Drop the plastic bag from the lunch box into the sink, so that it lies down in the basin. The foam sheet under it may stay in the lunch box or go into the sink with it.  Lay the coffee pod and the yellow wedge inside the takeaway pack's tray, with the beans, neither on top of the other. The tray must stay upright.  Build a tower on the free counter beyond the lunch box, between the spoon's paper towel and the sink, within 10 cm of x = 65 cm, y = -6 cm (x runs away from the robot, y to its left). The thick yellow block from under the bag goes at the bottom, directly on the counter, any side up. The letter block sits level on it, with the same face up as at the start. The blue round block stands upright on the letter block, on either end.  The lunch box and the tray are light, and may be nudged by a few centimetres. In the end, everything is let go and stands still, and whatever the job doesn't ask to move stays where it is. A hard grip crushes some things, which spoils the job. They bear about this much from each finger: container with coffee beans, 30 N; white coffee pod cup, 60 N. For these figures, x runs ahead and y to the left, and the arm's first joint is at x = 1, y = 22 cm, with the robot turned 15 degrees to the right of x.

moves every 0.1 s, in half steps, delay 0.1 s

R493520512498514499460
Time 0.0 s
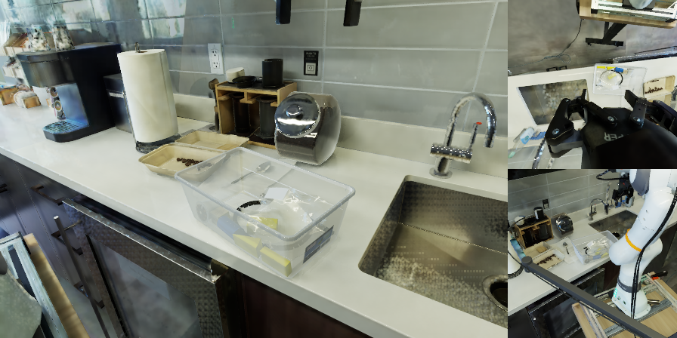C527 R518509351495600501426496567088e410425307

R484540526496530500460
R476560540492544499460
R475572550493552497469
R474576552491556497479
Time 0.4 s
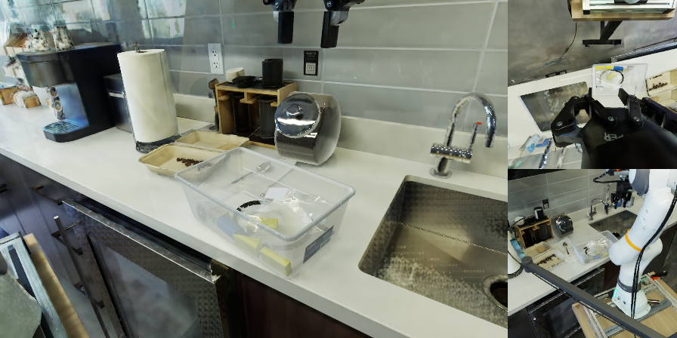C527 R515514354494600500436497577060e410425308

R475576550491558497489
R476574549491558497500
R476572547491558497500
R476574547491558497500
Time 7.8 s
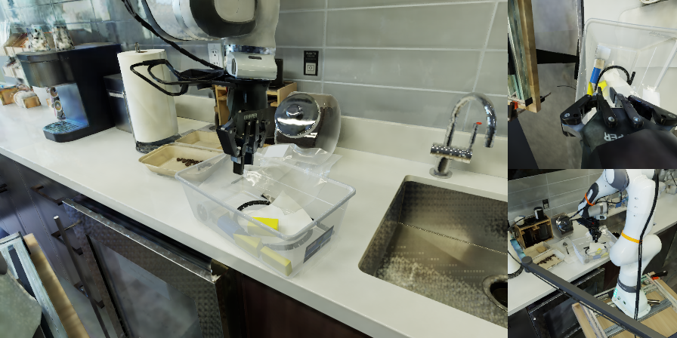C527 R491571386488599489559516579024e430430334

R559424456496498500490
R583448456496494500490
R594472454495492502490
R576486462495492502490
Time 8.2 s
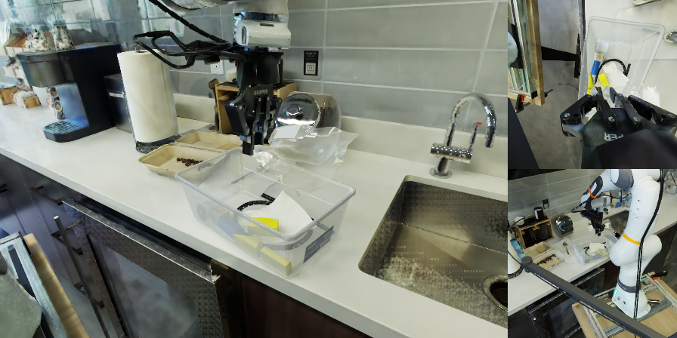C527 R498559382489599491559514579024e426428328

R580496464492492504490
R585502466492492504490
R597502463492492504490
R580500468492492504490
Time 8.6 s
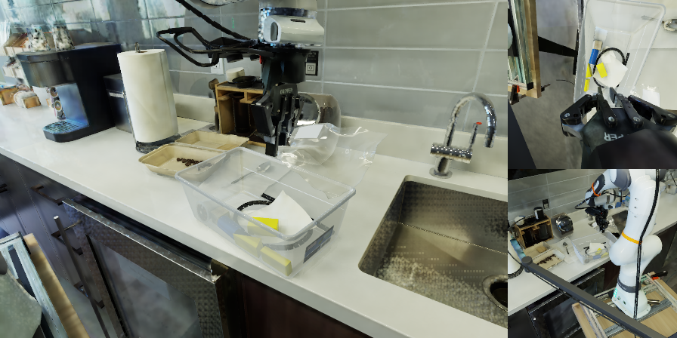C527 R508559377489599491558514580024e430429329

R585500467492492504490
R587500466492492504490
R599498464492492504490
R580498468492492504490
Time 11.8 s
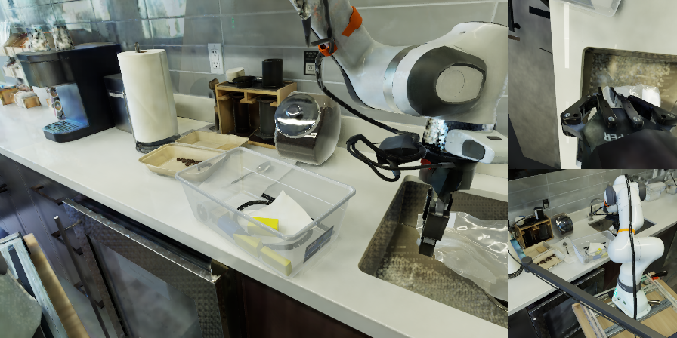C527 R570598355489598484548519586023e477472343

R523518500
R522518499504498500490
R520514499
R517510500
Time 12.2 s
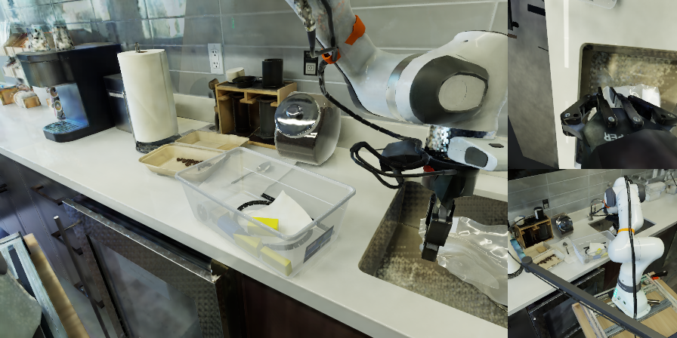C527 R571601355489598484548519586023e478475343

R515504501
R515500501
R515500501
R513500500
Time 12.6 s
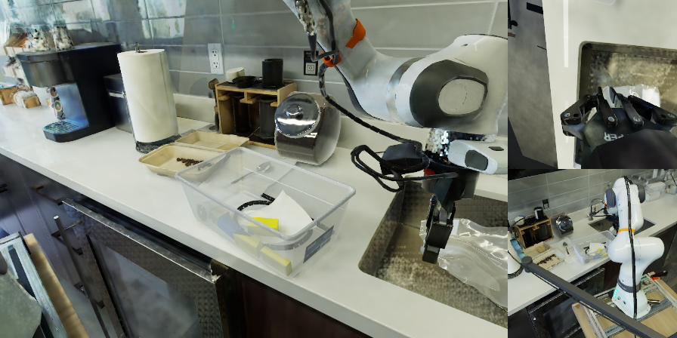C527 R572602355490598484548519586023e478475343

R511500500
R504502500
hold
R497500503
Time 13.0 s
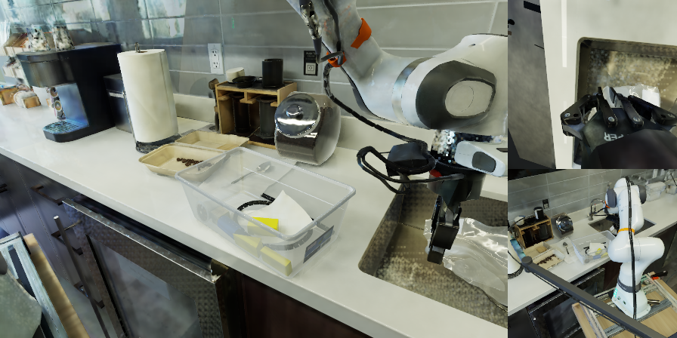C527 R574602354490599486548517586023e479476342

R495498502
R496496500
R496496499
R496498499
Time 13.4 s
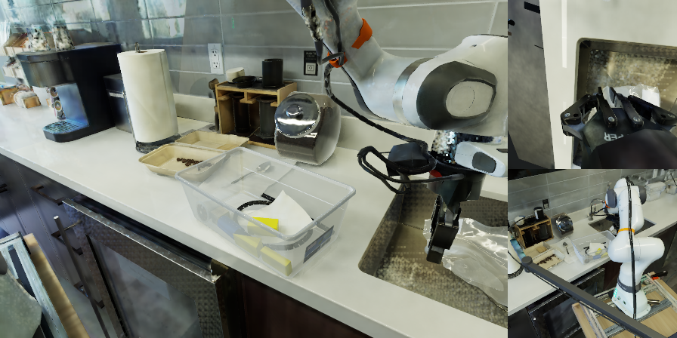C527 R573602355490599486547517586023e479477342

hold
hold
R498498499500500500529
R498498499500500500529
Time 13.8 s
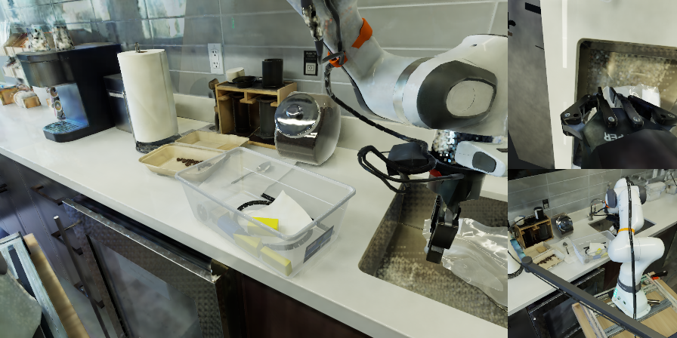C527 R573602355489598486547517586023e479477342

R498496499500500500529
R499494497500500500520
R496464499500500500510
R496434500
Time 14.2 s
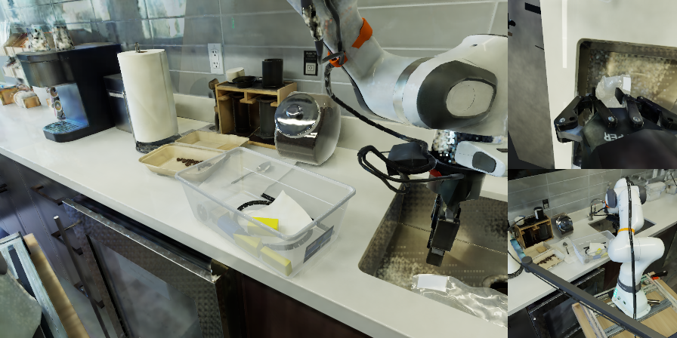C527 R573602355489598486547517586051e479476342

R484394503500496500500
R472364507503494499500
R452348510503492499500
R433346509503490499500
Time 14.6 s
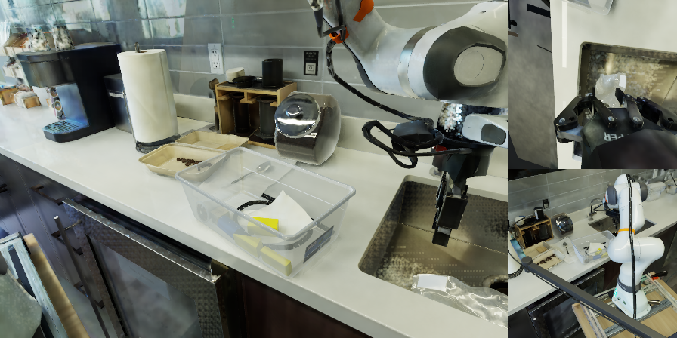C527 R574590357490599487546516587051e476470341

R404362511503488499500
R384380514503488497500
R371416514503486497500
R369444513501486496500
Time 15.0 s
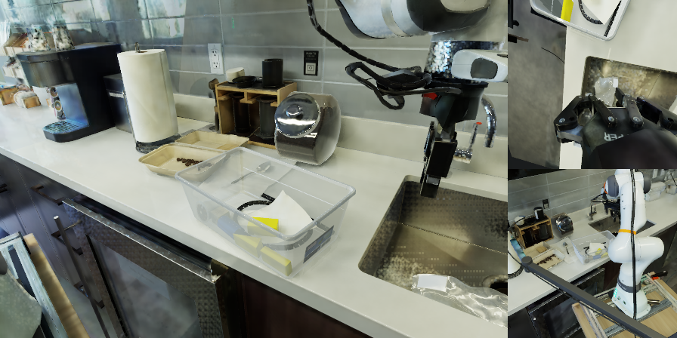C527 R565570361491599490542513590051e466455340

R377466510502486494500
R383484510501486492500
R387492511502486490500
R388494514503486491500
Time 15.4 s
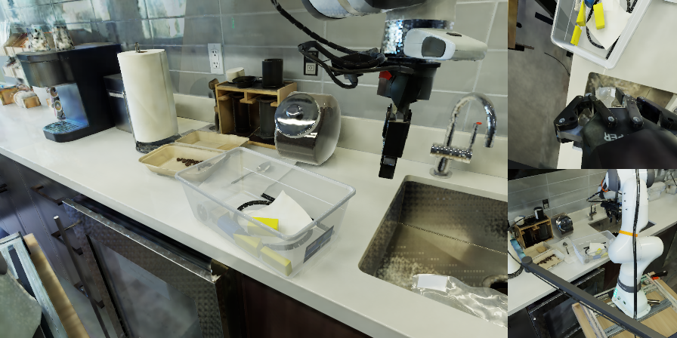C527 R550565366491599492537511592051e455444338

R387494518503488491500
R389492518503488491500
R391490517504488489500
R391492517504488489500
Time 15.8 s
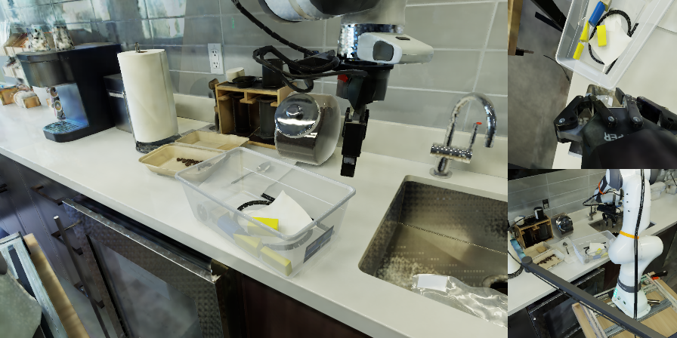C527 R535565370492600494532508595051e446437336

R390494519504490489500
R393498518502490488500
R397510519502492488500
R401522519502492488500
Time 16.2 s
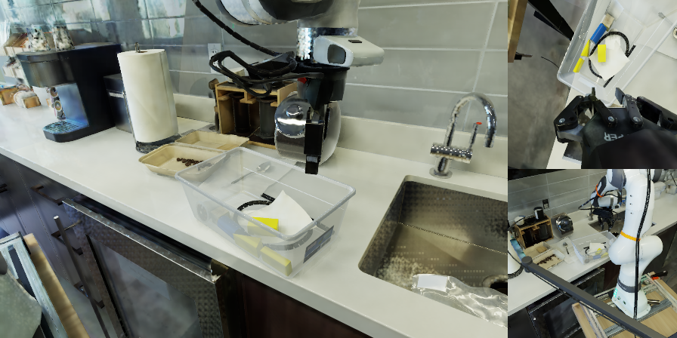C527 R521566375494600497526505597051e438433333

R406532518504492489500
R419548512504494489500
R431562508503496491500
R442566506503498491500
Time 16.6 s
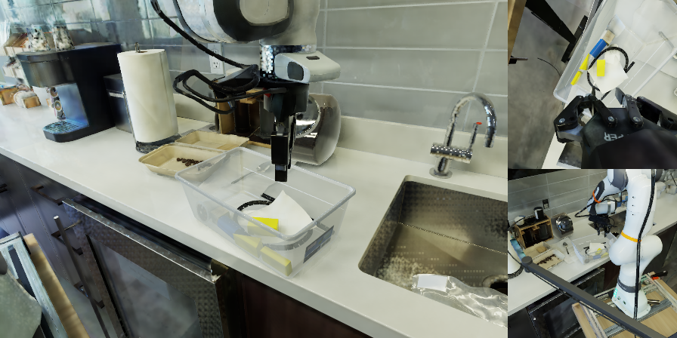C527 R509571379496600498521503598051e434431332

R459552506501500492500
R471552508501502492500
R479548509502502494500
R482546508502502494500
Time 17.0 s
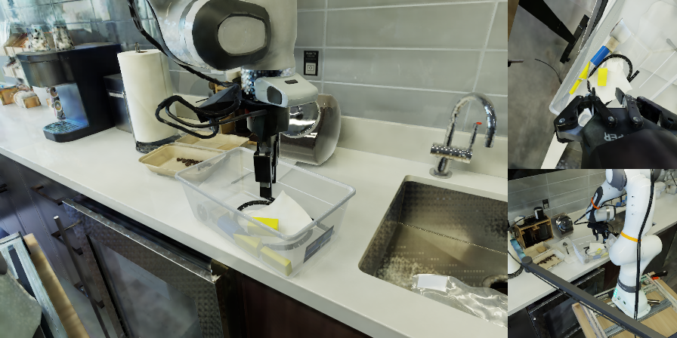C527 R503579379497600499519502598051e435432334

R485544507502502494500
R486538508502502494500
R486532510502502494500
R486526510502502494500
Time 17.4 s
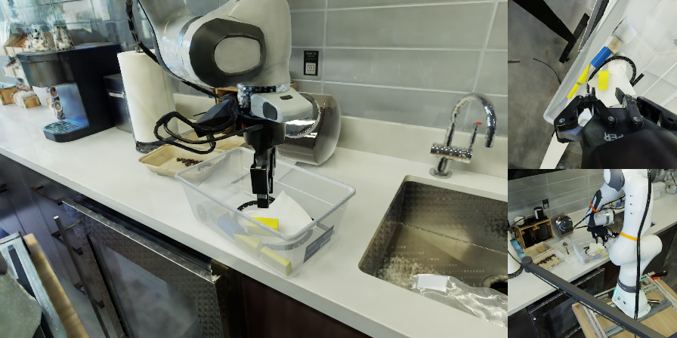C527 R501585379498600498518502598051e438434337

R486524510504502495500
R486522510504502495500
R486522508504504495500
R489518507
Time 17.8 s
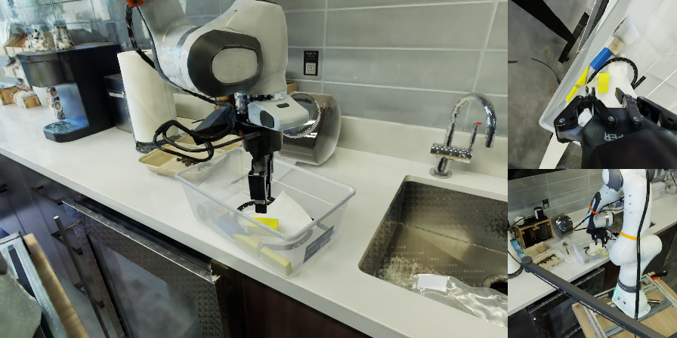C527 R500588380498600499518502598051e439435338

R491512507
R493508506
R493504508
R493504508
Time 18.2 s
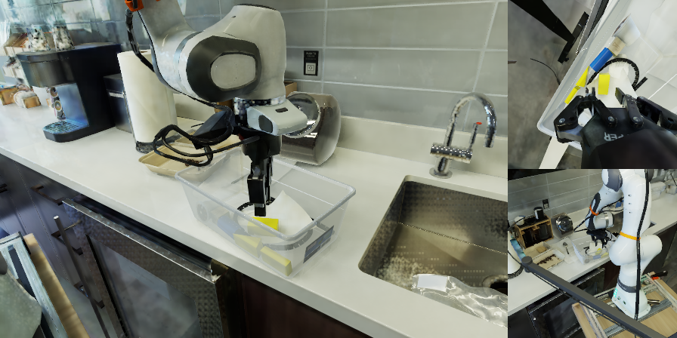C527 R500589380499600499518501598051e440435339

R493504508
R492504505
R493502502
hold
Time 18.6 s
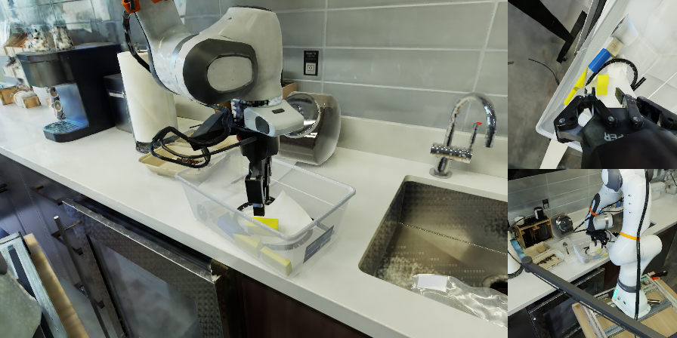C527 R499590381500600500519500598051e440435339

hold
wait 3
R504516501
R505532504
R505534504
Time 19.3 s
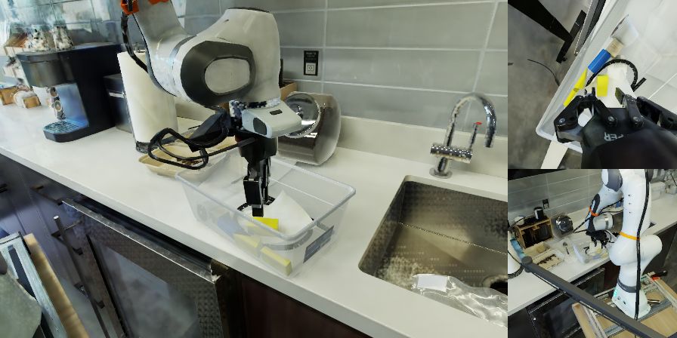C527 R499590381501600500520499598051e440436340

R505542504
R508542507499502502500
R510540508
R513536511
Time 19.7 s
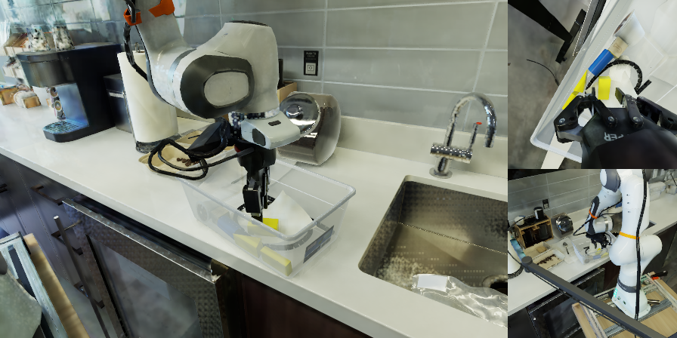C527 R498595380501600500520500598051e443438342

R512532509
R511528506
R509528503
R509522503
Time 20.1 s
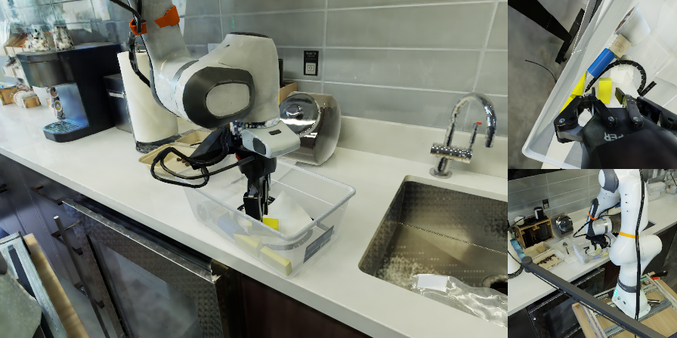C527 R498598380500600500521500598051e445440344

R508520501
R508520501
R508516501
R508512501
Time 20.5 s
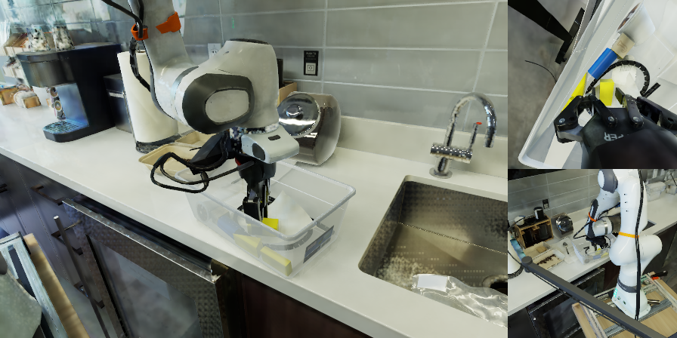C527 R498601380500600500521500598051e447441345

R510510502
R509508503
R509506503
R509506503
R510506502
